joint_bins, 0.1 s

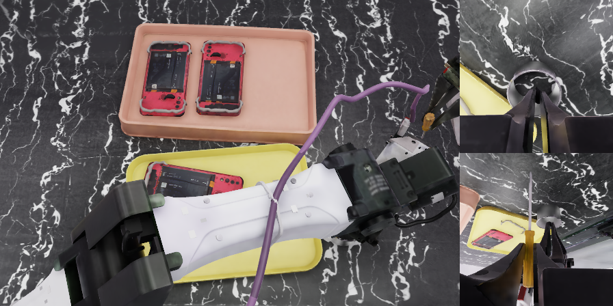R joints -9 114 107 -92 -9 46, 323 -301 158, -12 17 -98, -82 -57 1, 10. L joints -70 139 124 -52 -13 -28, 205 -195 49, 35 -28 -89, -63 -78 0, 7. Camera -6 -7 710, 44 0 -90, 1 -100 0

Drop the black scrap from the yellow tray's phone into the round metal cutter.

128 128 128 128 128 128 0 128 128 127 128 128 128 58
